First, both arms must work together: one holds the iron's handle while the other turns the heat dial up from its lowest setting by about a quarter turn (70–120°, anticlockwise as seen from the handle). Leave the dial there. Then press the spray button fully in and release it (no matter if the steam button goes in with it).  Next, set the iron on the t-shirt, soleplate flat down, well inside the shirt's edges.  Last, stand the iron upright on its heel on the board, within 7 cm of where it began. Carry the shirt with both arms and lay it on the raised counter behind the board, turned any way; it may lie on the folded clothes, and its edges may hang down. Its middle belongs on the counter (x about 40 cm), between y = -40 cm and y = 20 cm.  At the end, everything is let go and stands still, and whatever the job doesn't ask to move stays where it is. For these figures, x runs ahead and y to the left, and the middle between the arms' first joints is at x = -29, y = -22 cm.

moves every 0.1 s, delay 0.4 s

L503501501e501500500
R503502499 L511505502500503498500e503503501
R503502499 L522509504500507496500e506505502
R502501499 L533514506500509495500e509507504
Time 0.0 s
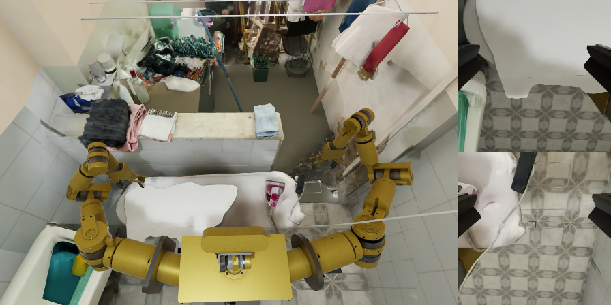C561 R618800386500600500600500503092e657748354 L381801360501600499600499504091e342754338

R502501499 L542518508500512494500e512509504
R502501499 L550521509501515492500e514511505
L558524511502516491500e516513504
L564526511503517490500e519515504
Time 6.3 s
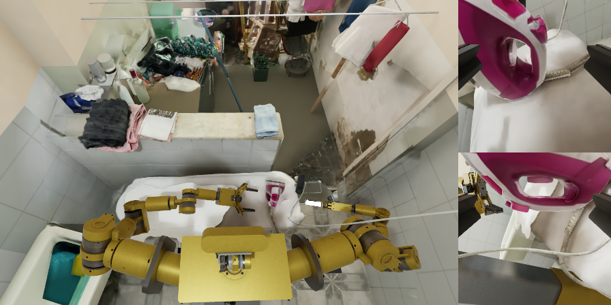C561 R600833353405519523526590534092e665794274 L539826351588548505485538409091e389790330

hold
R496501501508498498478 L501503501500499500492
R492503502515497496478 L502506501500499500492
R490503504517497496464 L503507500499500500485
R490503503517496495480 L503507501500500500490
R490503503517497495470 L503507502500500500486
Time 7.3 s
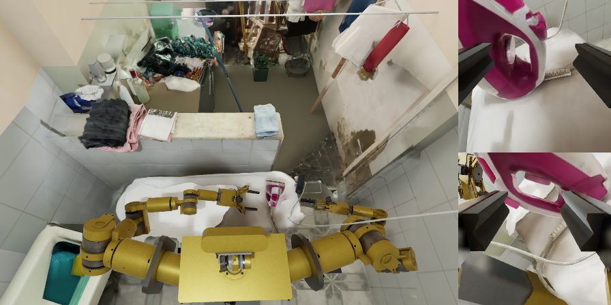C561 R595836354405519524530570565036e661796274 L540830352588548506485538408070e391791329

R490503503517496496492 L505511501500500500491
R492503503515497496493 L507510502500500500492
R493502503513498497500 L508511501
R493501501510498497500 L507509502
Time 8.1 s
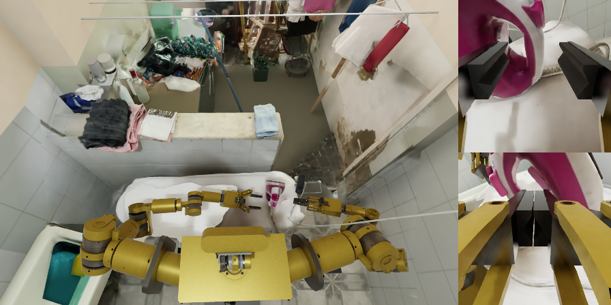C561 R588838356405519523528529591001e655800275 L545838353587548506486537408049e396791328

R493502502512498497500 L511507501
R493502502511498498500 L510506501
R494502501510498498500 L510506500
R495502502510498497500 L510505500
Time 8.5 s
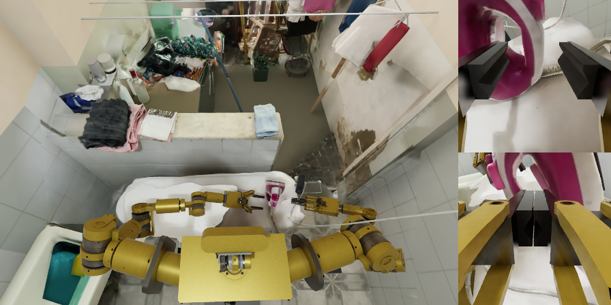C561 R586840356405519523526513596001e654801275 L548842353587548506486537408049e399791328

R495501502509498498500 L509504500
R495501502507499498500 L508503500
R496501502506499498500 L508503500
R496501500506498499500 L507503500
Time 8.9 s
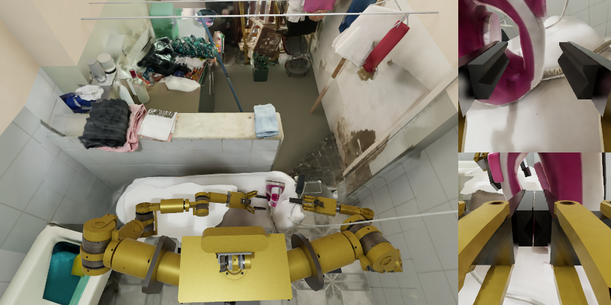C561 R583841357405519524523493597001e651802275 L552845354587548506486537408049e404790328

R496501501506499499500 L506503501
R496501501506499498500 L506503501
R497501500505499499500 L505502500
R498500501504499499500 L504501500
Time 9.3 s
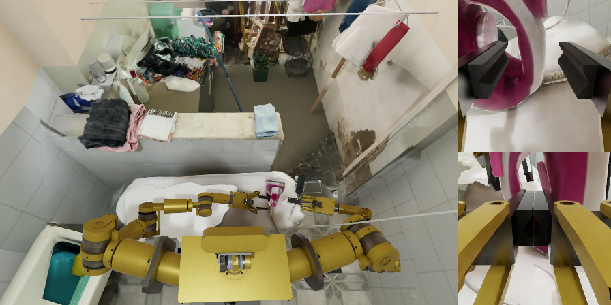C561 R581841357405519524520483596001e650803275 L555846354587548506486537408049e408789328

R498500501503500499500 L504501500
R498500501503500499500 L504501500
R498501500503499499500 L503501500
R498501501503499499500 L503501501
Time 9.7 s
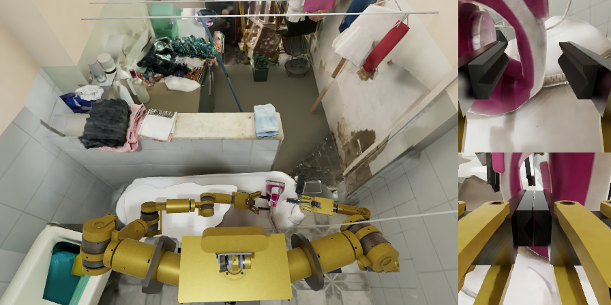C561 R580842358405519524519476595001e649803275 L557847354587548506486537408049e410789328

R499501501503500500500 L503501501
R499500500502500500500 L503501500
R498500500502499499500 L502501500
L502501500
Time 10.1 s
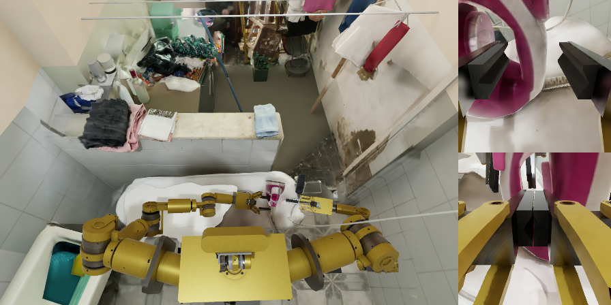C561 R579842358405519524517472594001e649803275 L558848354587548506486537408049e411788328

R499500501502500500500 L502501501
R499500501503500500500 L503500501
R499501500 L503501501
R499501500502499499500 L502501500
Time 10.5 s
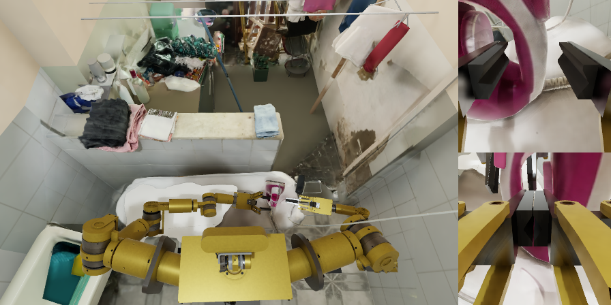C561 R579842358405519524517469593001e648803276 L559848354587548506486537408049e412788328

R498500501 L502501500
R498500501502500499500 L502500500
R499500501503500499500 L502500501
L502501500
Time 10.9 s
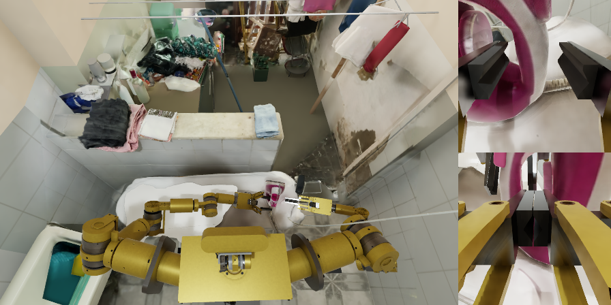C561 R578842358405519524516465592001e648804276 L560849354587548506486537408049e414787329

L501500500500500500460
L501500500500500500460
L500500500500500500463
L500500500500500500464
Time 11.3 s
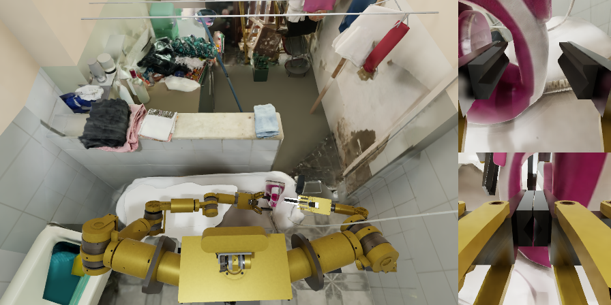C561 R578842358405519524515462591001e648804276 L561849354588548506486537408043e414787329

L500500500500500500464
hold
hold
hold
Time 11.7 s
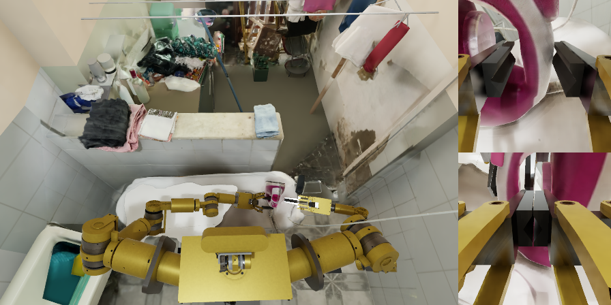C561 R578842358405519524515462591001e648804276 L561849355588548506486537408037e415787329

hold
R497503502
R495506504500499501500
R496505505
R497503506500500501500
R496504505
R496504505501500501500
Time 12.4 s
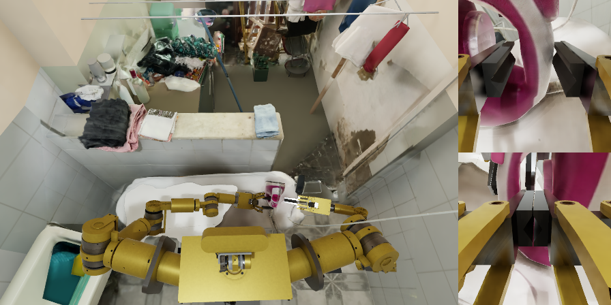C561 R576844359405519524515462591001e647804277 L561849355588548506486537408037e415787329

R497503504
R497502503
R496502503500500501500
R496502502
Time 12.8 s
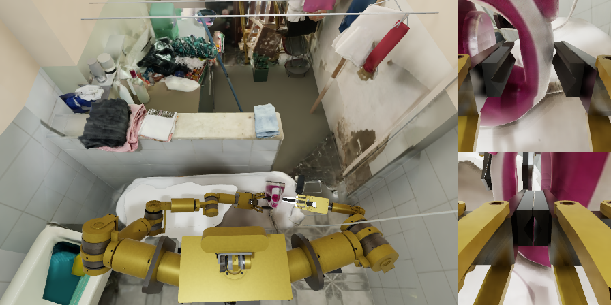C561 R575846361404518523515461591001e646805280 L561849355588548506486537408037e415787329

R497501503
R497501502
R497501501
R498501501
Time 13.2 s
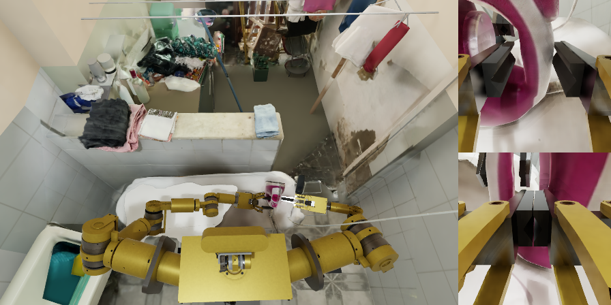C561 R574847362404517523516462591001e645805282 L561849355588548506486537408037e415787329

R498501501
R498500501
R498500501
R497500501
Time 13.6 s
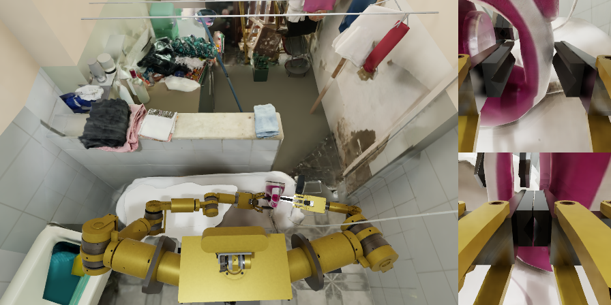C561 R573847362404516523516462591001e644806282 L561849355588548506486537408037e415787329

R497500501
R498501501
R498500501
R498500501
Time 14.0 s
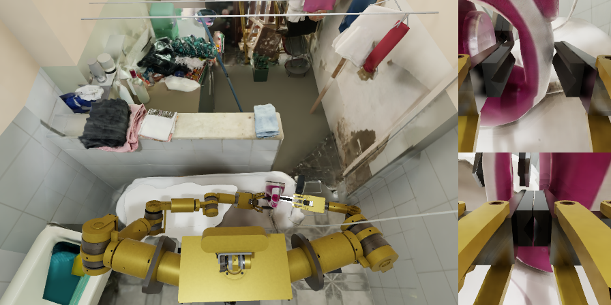C561 R572847363404516523516462591001e643806283 L561849355588548506486537408037e415787329

R497501500
R497500500
R498500500
hold
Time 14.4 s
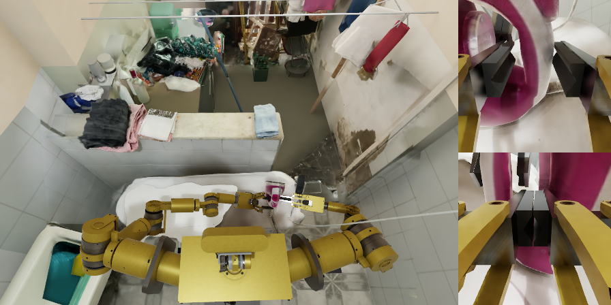C561 R571848363404516523516462591001e643806283 L561849355588548506486537408037e415787329

hold
hold
hold
hold
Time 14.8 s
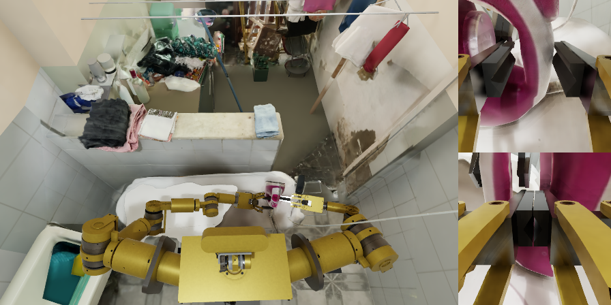C561 R570848363404516523516461591001e642806283 L561849355588548506486537408037e415787329

R500500501
R499500501
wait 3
R501497499
R502494497
R502494497
R502494497
R501494497
R499494497
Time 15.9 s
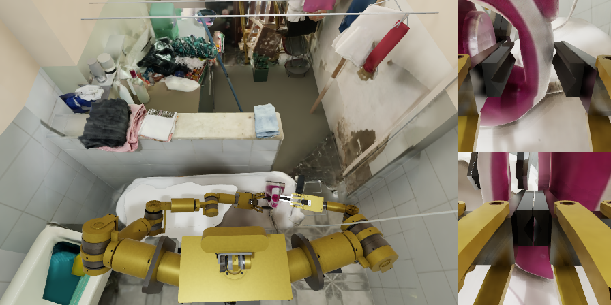C561 R570846363404516523515462591001e642806282 L561849355588548506486537408037e415787329

R499494497
R499494497
R498495498
R498495498
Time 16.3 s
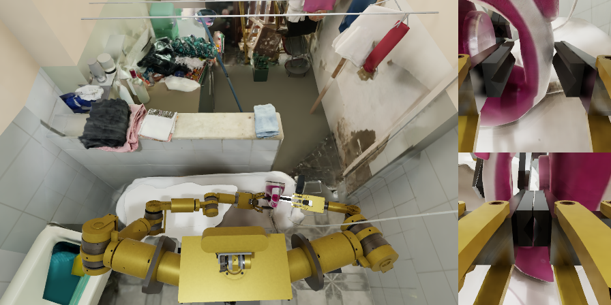C561 R570844362404517523515462591001e643806280 L561849355588548506486537408037e415787329

R498494498
R498494497
R498494497
R498494498
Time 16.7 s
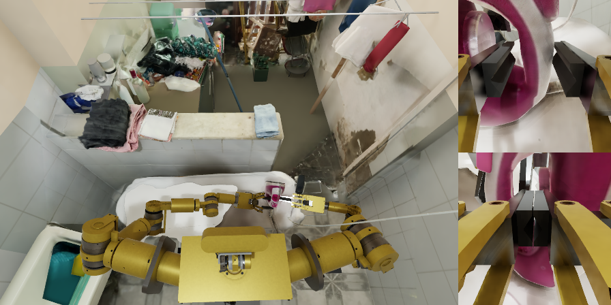C561 R570841361404517523515461591001e643805278 L561849355588548506486537408037e415787329

R498495498
R497495498
R498497499
hold
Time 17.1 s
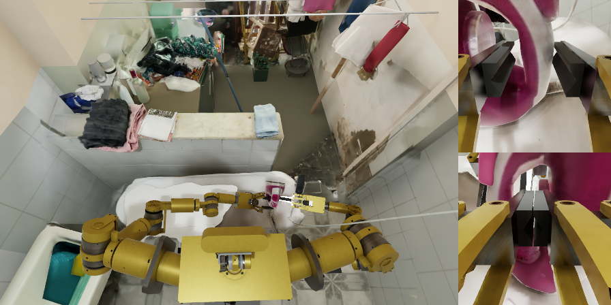C561 R569839360404517523515462591001e643805276 L561849355588548506486537408037e415787329

hold
hold
hold
hold
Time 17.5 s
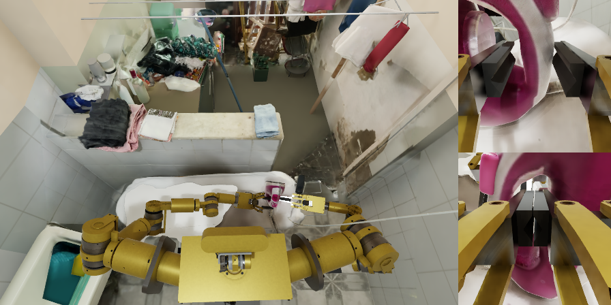C561 R568837359404517523515461591001e643805275 L561849355588548506486537408037e415787329

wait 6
R505501499
R509503499
R506503499
R503505501
R502508503
R502507503
R502506503
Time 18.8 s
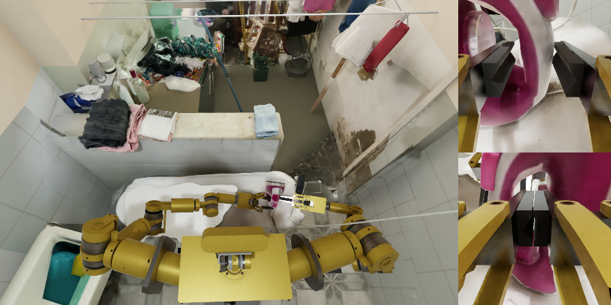C561 R570838359404516524516462591001e644805275 L561849355588548506486537408037e415787329

R502506503
R502506502
R501505502
R501504502
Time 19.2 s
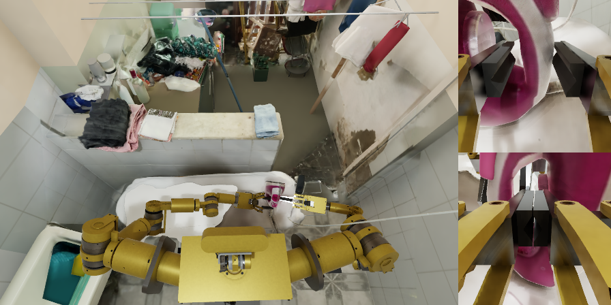C561 R571841360404516524516462591001e644805277 L561849355588548506486537408037e415787329

R501504502
R500504502
R500504502
R500503502
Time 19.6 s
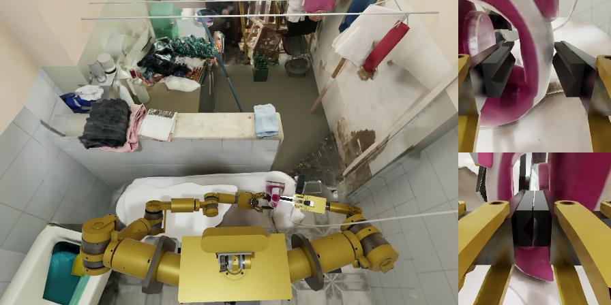C561 R572843361404516524516462591001e644805279 L561849355588548506486537408037e415787329

R501503502
R501502501
R500502501
R499502501
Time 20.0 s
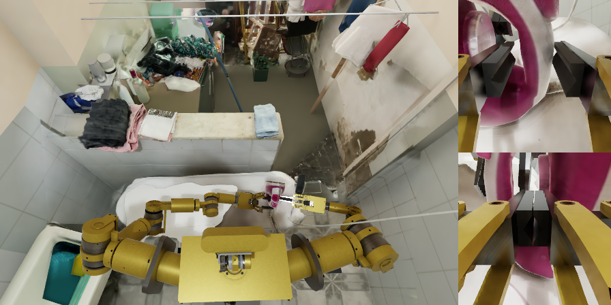C561 R572845362404516524516462591001e644805280 L561849355588548506486537408037e415787329

R499501501
R499501501
R498502501
R498502501
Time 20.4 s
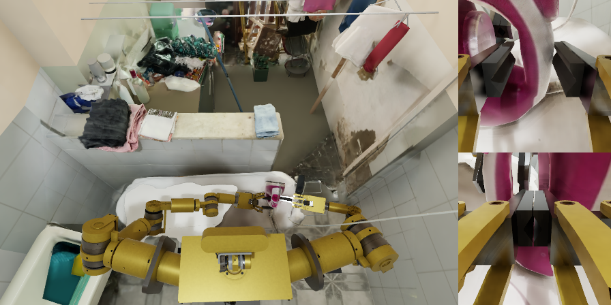C561 R572846362404516524516462591001e643806281 L561849355588548506486537408037e415787329

R499502501
R499502501
R499502501
R499501501
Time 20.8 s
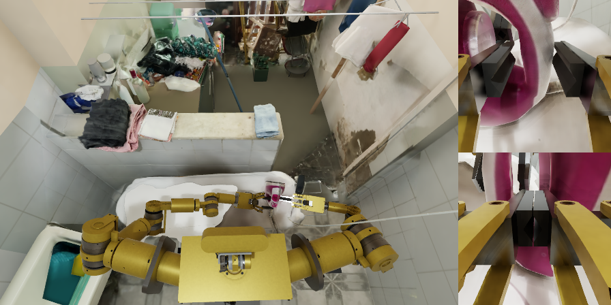C561 R571846362404516523516462591001e643806282 L561849355588548506486537408037e415787329

R499501501
hold
hold
hold
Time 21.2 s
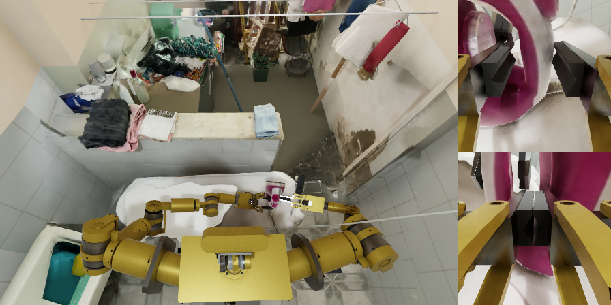C561 R571847363404516523516462591001e643806282 L561849355588548506486537408037e415787329

hold
hold
R500500499
R499501499
R498501500
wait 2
R501497499
R502494497
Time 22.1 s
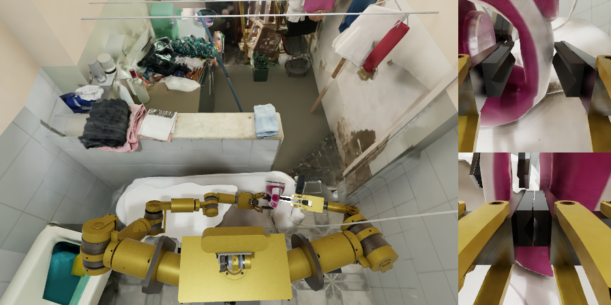C561 R570847363404516523516462591001e643806282 L561849355588548506486537408037e415787329

R502493497
R501494496
R500494497
R500495497
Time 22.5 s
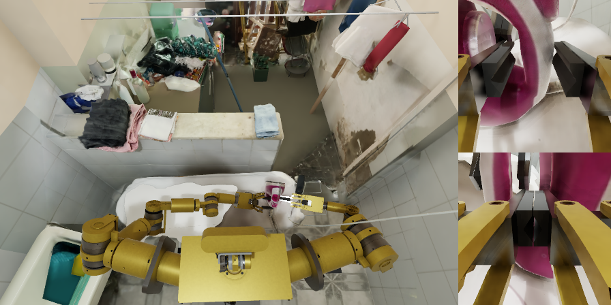C561 R570846362404516523515462591001e643806281 L561849355588548506486537408037e415787329

R499495497
R498494497
R498494497
R498494497
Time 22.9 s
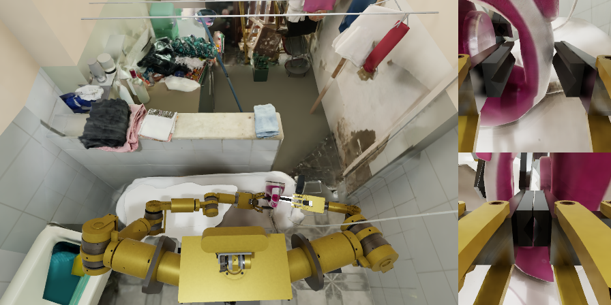C561 R570843361404517523515461591001e643805279 L561849355588548506486537408037e415787329

R498494497
R498494498
R498495498
R498494497
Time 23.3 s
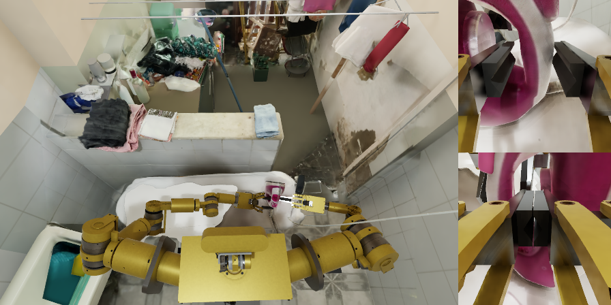C561 R570841360404517523515461591001e644805277 L561849355588548506486537408037e415787329

R498494497
R497495498
R498497499
hold
